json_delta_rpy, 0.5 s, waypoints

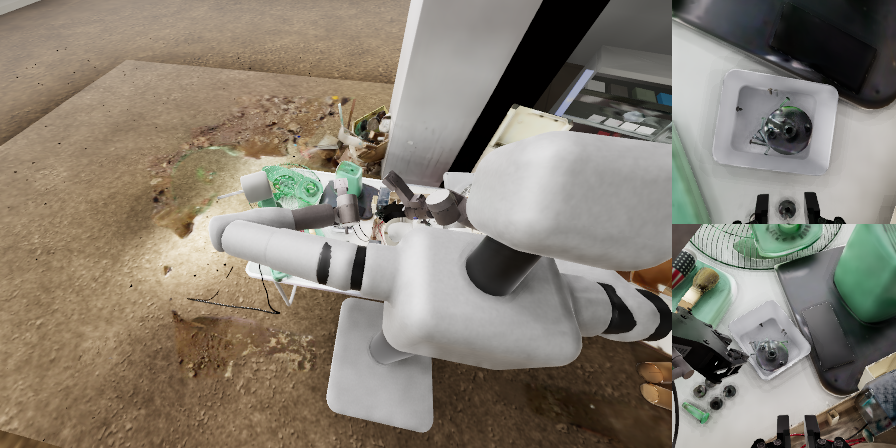R 353 146 183, 33 62 -71, 88 -47 0, 10. L 335 265 93, 41 3 -91, 27 -96 9, 25. Camera -181 208 891, 54 10 -84, 18 -98 0

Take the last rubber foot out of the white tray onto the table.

{"right": {"position": {"x": 0.5, "y": -0.4, "z": 0.6}, "rotation": {"roll": 0.0, "pitch": -0.1, "yaw": 0.0}, "grip": 0.13}, "left": {"position": {"x": 5.3, "y": 3.6, "z": 10.8}, "rotation": {"roll": 0.8, "pitch": -1.0, "yaw": -1.2}}}
